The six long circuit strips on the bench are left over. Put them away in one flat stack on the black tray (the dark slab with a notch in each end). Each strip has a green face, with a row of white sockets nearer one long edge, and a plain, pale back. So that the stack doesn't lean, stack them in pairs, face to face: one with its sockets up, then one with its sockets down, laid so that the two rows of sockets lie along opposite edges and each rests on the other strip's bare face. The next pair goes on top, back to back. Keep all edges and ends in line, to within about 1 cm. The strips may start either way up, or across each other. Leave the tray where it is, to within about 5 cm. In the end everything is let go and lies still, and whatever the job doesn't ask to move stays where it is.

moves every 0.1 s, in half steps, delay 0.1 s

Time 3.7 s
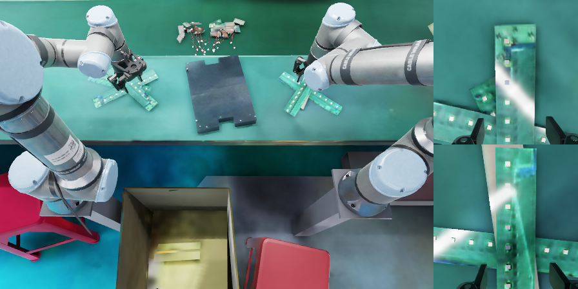C565 R576719410498600500584502445067 L413718411500600500432500427067

R422508379502500514500
R431522394502500512500
R453530427501500508500
R468536455
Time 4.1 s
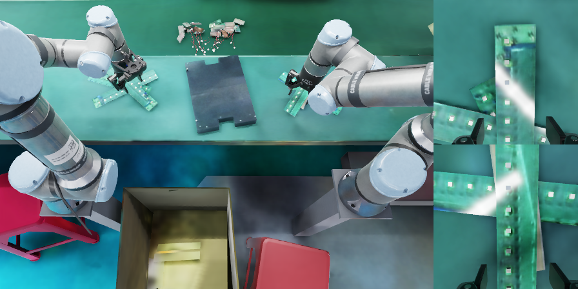C565 R567720396492600501583507445067 L413718411500600500432500427067

R481530475
R490524488
R495514495
R497508496
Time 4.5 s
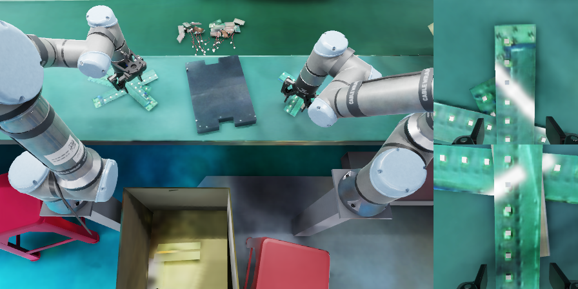C565 R564723392491600501583508445067 L413718411500600500432500427067

R500504498
hold
hold
hold
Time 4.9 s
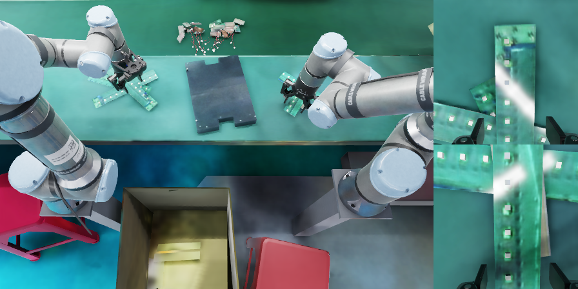C565 R563724391491600501583508445067 L413718411500600500432500427067

hold
R500500500500500500476
R500500502500500500476
R500500502500500500476
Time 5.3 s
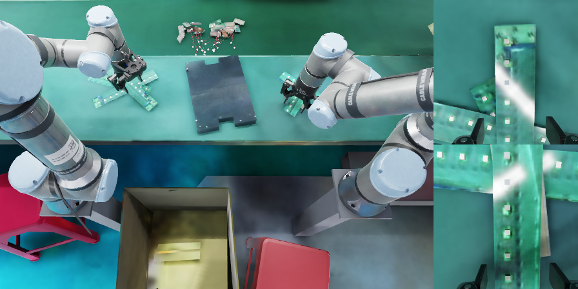C565 R564724391491600501583508445067 L413718411500600500432500427067

R500500502
R500498500500500500490
R498498500
hold
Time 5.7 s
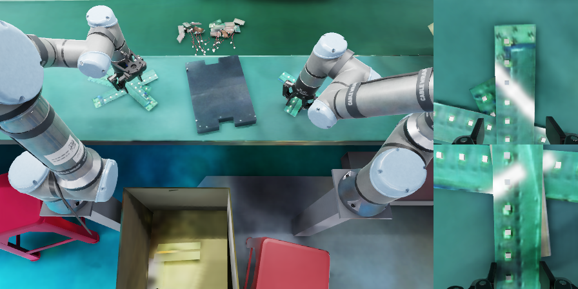C565 R564724391491600501583508445047 L413718411500600500432500427067

hold
R498492500500500500460
R500486500
R498462500
R496440501
